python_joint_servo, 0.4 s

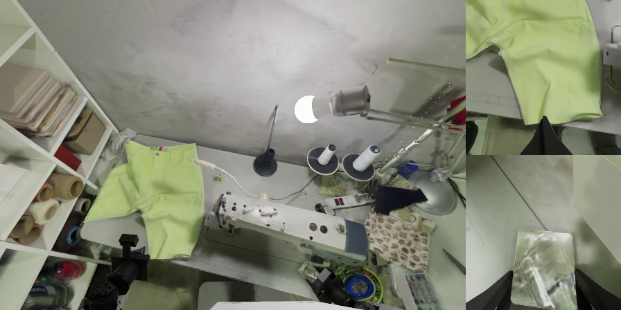R joints 12 -54 63 85 -29 15 -11, 193 -242 17, 56 46 -69, 66 -75 4, 53. L joints -48 13 12 -116 10 29 12, 263 347 195, 65 -6 -76, -9 -100 1, 0. Torso joints -45. Base. Head 0 60. Camera 161 59 990, 50 0 -87, -1 -100 0
right.servo_j([0.210, -0.936, 1.106, 1.477, -0.502, 0.260, -0.200])
right.gripper.move(0.053)
left.servo_j([-0.833, 0.220, 0.216, -2.020, 0.167, 0.508, 0.204])
left.gripper.move(0.000)
torso.move(-0.045)
base.move(0.000, 0.000, 0.000)
head.move(0.000, 1.048)

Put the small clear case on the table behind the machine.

right.servo_j([0.254, -1.029, 1.105, 1.583, -0.506, 0.267, -0.238])
right.gripper.move(0.049)
